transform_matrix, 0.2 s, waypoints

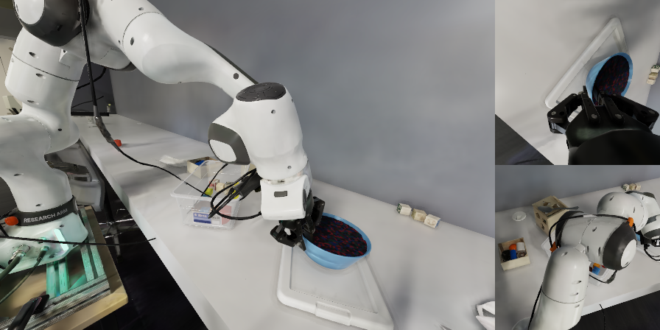R 414 -598 75, 41 -11 -91, 87 -23 42, 22. Camera 63 -749 370, 67 67 -32, 71 -70 5
matrix: 0.261 0.874 0.409 0.414 0.965 -0.235 -0.115 -0.598 -0.004 0.425 -0.905 0.075; gripper: 0.022

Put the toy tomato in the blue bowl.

matrix: 0.311 0.871 0.382 0.402 0.950 -0.279 -0.136 -0.594 -0.012 0.405 -0.914 0.129; gripper: 0.062
